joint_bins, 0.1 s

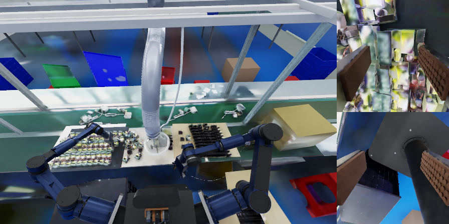R joints 27 52 -122 -61 -66 -23, 208 -103 180, -10 16 -98, -86 -51 1, 60. L joints 13 23 -83 86 -57 -124, 546 460 52, 24 2 -97, -97 -7 -24, 53. Camera -82 -44 1189, 65 -1 -76, -4 -100 -2

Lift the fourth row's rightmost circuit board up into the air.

128 128 128 128 128 128 207 128 128 128 128 128 128 183
